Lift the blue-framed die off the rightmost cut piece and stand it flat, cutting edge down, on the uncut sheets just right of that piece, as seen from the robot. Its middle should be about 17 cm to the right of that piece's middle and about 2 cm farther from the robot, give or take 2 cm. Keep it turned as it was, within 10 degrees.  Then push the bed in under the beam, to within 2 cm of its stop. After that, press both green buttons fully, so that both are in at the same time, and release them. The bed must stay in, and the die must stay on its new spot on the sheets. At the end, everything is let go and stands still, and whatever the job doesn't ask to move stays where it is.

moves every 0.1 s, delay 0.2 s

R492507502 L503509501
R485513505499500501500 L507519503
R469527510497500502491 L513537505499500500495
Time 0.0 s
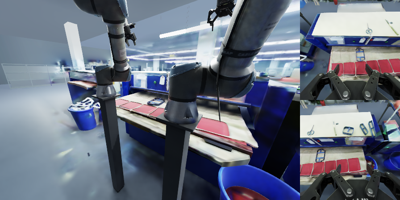C518 R609452424530587539579501439088 L460453538528587540582500442087

R456539514496500503491 L519553507499499501495
R440553518494500504483 L523566509499499501492
R428563522493500505483 L526575510
R420571524493500505482 L528579511499499501491
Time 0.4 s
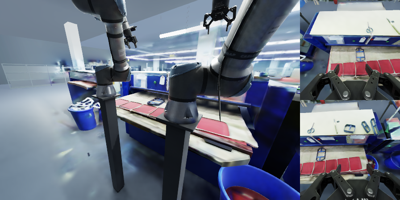C518 R601459426528588537579501439081 L463463540528588540582500442085

R416575525492499505484 L529582511499499501493
R414578524492499505482 L529583510498499501491
R413580522492499505484 L529584510498499501493
R414582520492500506482 L529584510498499501491
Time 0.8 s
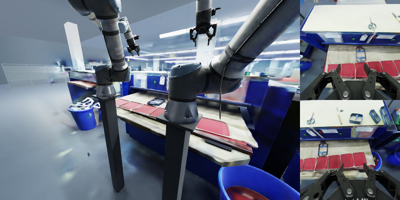C518 R582476433524592532579501439064 L469481543527588539582500443078

R414584518492500506483 L530584510498499501493
R415586516492500506482 L530584510499499501491
R416588513492500506483 L530584509499499501493
R418590510492500506481 L529584509499499501490
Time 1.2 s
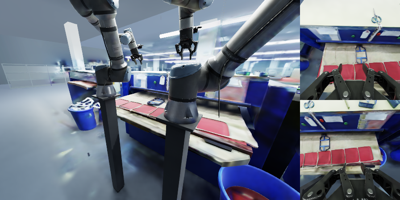C518 R561495438519595526580500440048 L476501546526589538583500444071

R420592508492499506483 L529584509499499501492
R422594504492499506484 L529584509499499501491
R423595502492499505486 L529585509498499501493
R425597499493500505489 L529585509498499501491
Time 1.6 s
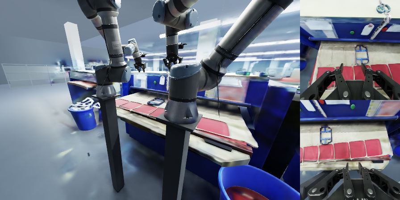C518 R544514440515597520580501440034 L483519548525589538583500444064

R427598496493500505490 L529585509498499501493
R430600493494500505491 L529585510499499501491
R432601491494500504492 L529584510499499501492
R435602488494500504491 L529584510499499501491
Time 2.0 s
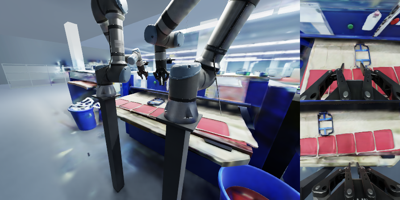C518 R523540441510599513580500440021 L490541551524590536584500445056

R437603485494500504492 L530584510499499500493
R439604482494500504491 L530584511499499500491
R441604480494500505492 L530584511499499500493
R444604478494500505491 L528580510499499501492
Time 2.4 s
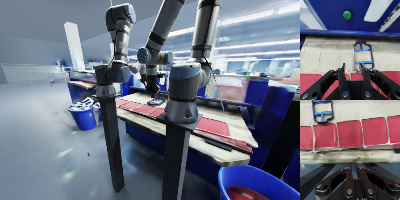C518 R507565438506599509580500440013 L497562554523591536584500446049

R446603476494500504492 L526575509499499501494
R453594477495500504493 L521561507499500501494
R458585479495500503494 L516547506
R467567483496500503500 L511531504
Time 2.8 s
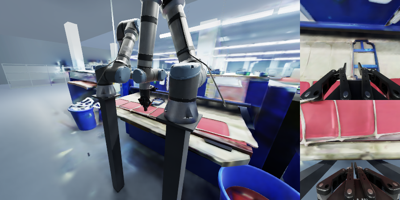C518 R493589433503600504580500440004 L504580556522591535584500446043

R475551487497500502500 L507519502
R484533492 L504510501
R490520495 L502505501
R495511497 L501502501
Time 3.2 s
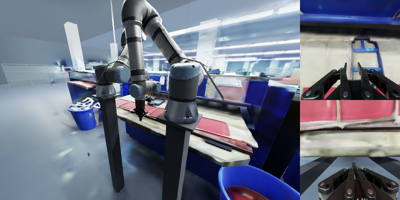C518 R486605429501600500580500440001 L506587557522591534584500446040

R497506499
R498503499
hold
hold
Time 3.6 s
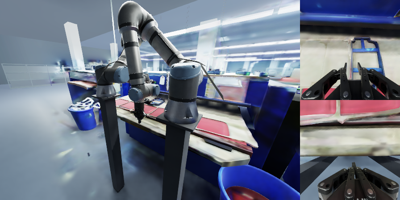C518 R485607429500600500580500440001 L506588557522591534584500446040

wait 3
L502508501
L503517503
L506527505
L507535507500499500500
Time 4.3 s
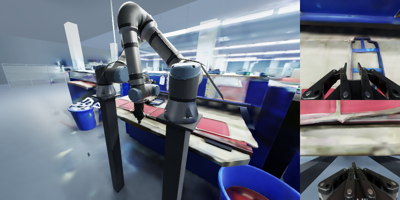C518 R484608428500600500580500440001 L507589557522591535584500446040

L507537508
L507536508
L506531507
L506527507
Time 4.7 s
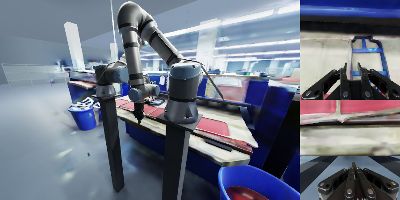C518 R484608428500600500580500440001 L508596559522591535584500447040

L505523506
L505520506
L503515505500500500461
L502510503500500500461
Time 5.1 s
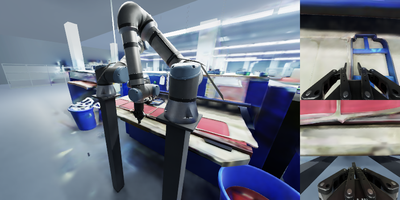C518 R484607428500600500580500440001 L510603561521591535585500447040

L501506502500500500461
L501503501
L500501500500500500470
L500501500500500500486
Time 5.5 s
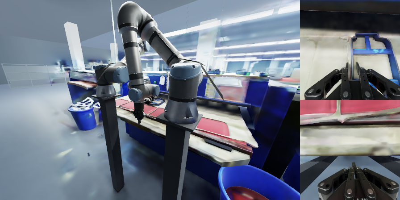C518 R484607428500600500580500440001 L510605562521591535585500447014

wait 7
L500492499
L500484499
L500477499
L500471500
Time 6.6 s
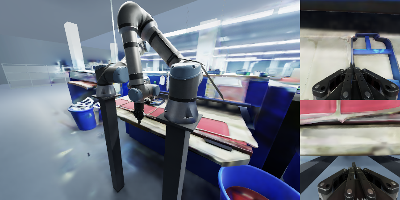C518 R484607428500600500580500440001 L510605562521591535585500447005

L500476500
L500482500
L500488500
L500493500
